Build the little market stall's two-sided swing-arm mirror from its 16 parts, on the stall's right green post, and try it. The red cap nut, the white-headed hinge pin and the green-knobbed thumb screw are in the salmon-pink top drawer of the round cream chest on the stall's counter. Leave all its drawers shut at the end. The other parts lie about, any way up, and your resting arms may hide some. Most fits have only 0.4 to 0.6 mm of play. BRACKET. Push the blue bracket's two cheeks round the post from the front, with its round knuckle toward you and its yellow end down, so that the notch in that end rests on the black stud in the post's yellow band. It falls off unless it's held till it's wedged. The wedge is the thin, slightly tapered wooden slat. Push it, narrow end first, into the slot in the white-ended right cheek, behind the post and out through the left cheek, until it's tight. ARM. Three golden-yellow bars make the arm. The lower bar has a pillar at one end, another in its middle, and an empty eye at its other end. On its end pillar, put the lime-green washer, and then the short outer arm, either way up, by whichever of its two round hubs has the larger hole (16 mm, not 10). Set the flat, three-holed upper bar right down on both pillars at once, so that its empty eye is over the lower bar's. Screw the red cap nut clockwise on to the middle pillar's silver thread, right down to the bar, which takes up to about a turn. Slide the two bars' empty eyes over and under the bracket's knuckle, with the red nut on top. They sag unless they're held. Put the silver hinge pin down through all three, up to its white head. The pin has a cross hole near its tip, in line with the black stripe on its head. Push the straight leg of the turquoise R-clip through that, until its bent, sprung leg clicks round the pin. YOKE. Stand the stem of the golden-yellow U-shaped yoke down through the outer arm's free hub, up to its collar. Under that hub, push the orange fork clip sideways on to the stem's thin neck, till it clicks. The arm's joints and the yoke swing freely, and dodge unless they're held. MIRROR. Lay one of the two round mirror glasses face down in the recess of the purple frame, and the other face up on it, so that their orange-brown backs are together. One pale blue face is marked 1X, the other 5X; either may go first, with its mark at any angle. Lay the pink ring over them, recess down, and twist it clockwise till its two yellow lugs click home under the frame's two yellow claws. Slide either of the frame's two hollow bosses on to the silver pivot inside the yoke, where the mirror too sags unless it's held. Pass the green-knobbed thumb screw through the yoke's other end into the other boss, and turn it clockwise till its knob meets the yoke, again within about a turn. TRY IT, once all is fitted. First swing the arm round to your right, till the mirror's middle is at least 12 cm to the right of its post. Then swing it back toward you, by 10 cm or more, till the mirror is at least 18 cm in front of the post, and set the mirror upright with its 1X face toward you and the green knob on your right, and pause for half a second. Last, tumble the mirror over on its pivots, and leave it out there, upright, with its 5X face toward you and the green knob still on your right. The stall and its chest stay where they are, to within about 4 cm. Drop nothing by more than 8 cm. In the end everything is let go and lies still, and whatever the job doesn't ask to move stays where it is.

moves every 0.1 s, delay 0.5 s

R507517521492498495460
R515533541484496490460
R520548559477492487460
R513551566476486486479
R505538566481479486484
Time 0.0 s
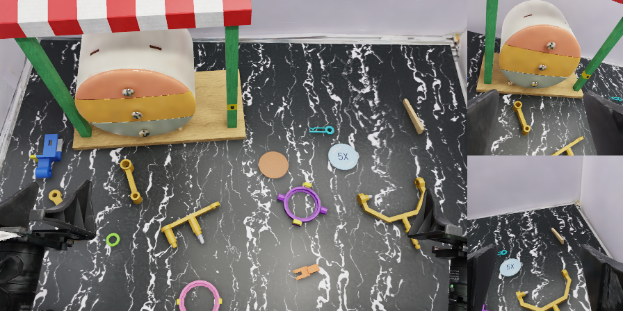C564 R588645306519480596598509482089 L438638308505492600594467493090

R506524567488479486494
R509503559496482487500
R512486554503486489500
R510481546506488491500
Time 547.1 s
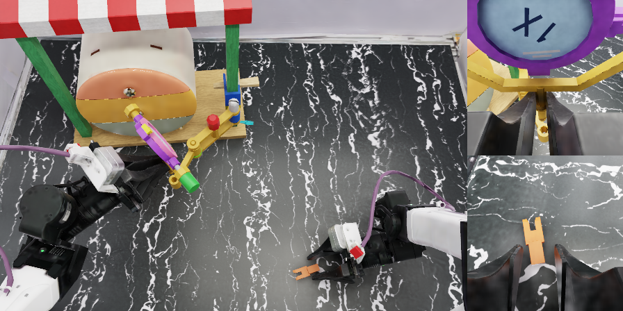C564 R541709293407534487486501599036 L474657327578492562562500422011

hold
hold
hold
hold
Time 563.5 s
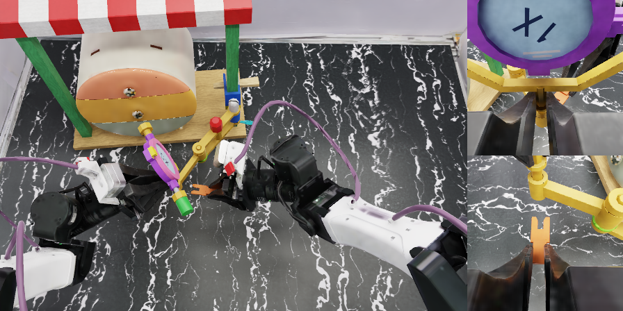C564 R490686325407532516515495599013 L474671325588490547547502412011

L499504506499496500490
L499503506499496500490
L498502505500497500490
L498499505
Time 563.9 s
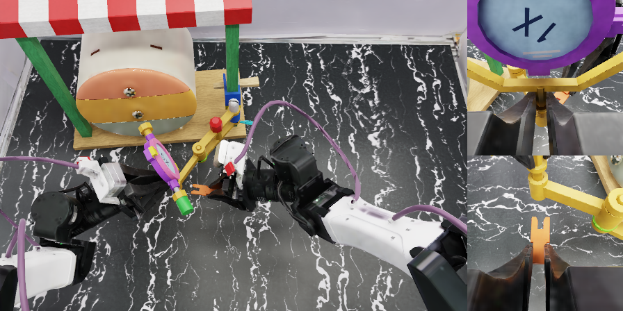C564 R490686325407532516515495599013 L474672325588490547547501412011

L498498505
L498497504
L498497504
L498498504
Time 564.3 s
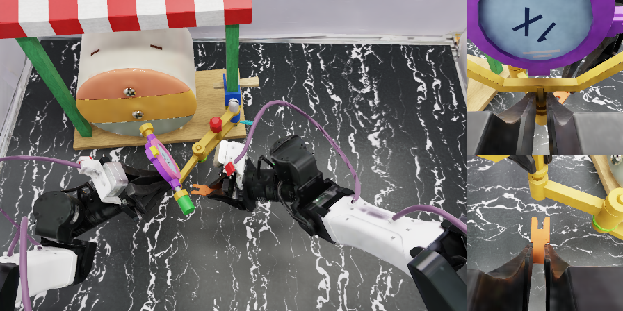C564 R490686325407532516515495599013 L474673325587491548548500412011

L497499503
L497500502
L497500502
L497500502
L498499501
L498498501
L498498501
L498498501
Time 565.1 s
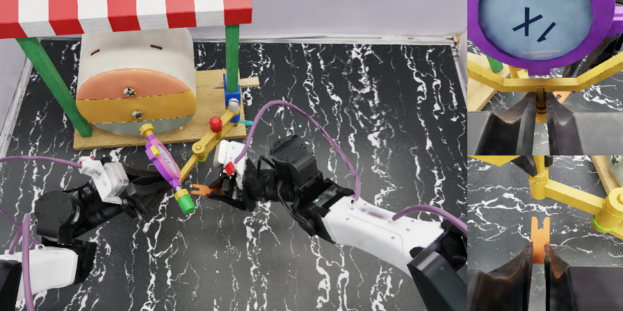C564 R490686325407532516515495599013 L474674326587492549549499413011

L498497501
L499497501
L499498501
L500498500
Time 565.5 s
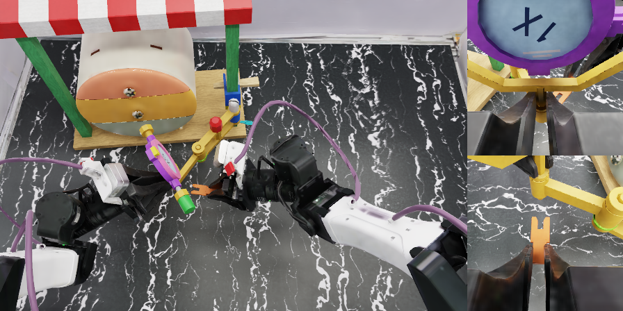C564 R490686325407532516515495599013 L474675326587492549549500413011

L499498501
L500498500
L500498500
L500498500
